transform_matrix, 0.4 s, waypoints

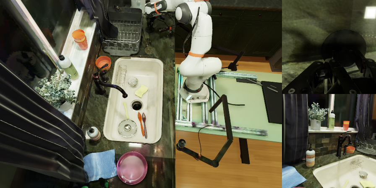R 372 -582 35, 14 1 -99, -6 100 0, 35. Camera 261 698 1221, 7 -45 -89, -99 -14 -1
matrix: -0.989 -0.058 0.139 0.372 -0.057 0.998 0.011 -0.582 -0.139 0.003 -0.990 0.035; gripper: 0.035

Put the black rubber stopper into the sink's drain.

matrix: -0.988 -0.076 0.136 0.388 -0.075 0.997 0.014 -0.575 -0.136 0.004 -0.991 0.181; gripper: 0.000
